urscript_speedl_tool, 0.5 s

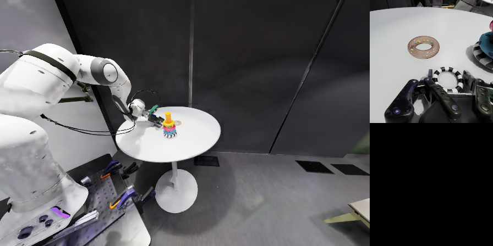R -170 486 827, 86 50 -9, -10 0 -100, 60. Camera 498, 0 49 87, 100 1 0

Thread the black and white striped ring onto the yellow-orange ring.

speedl(in_tool([0.000, 0.000, 0.000, 0.00, 0.00, 0.00]), a=5)
rq_move(122)
